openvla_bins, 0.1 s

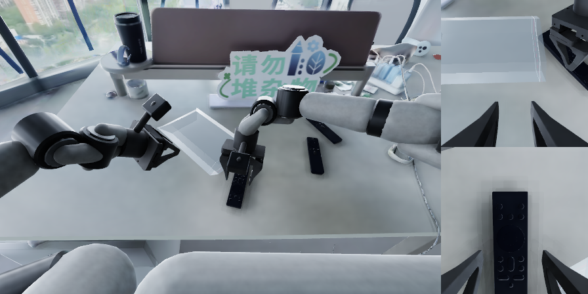R 48 81 571, -12 90 41, -97 -20 17, 57. L -118 3 523, 56 9 82, 67 54 -52, 30. Base. Camera 506, 2 -70 -71

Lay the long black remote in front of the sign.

127 130 132 127 128 129 163 128 128 128 128 128 128 86 128 128 128
